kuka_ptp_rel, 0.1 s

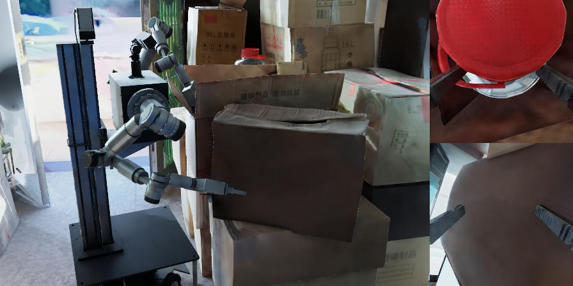R joints 55 -128 -31 -133 83 67 72, 251 -406 696, 93 0 -37, -14 93 -35, 92. L joints -60 86 19 -123 -112 50 -85, 321 83 835, 40 -18 -90, -43 -90 -1, 84. Camera -349 -1654 1395, 36 87 -34, 92 -38 0

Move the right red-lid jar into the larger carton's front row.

L: PTP_REL {A1 -0.08, A2 -0.07, A3 -0.03, A4 0.02, A5 0.09, A6 -0.04, A7 -0.02}
L: GRIP(49.7)
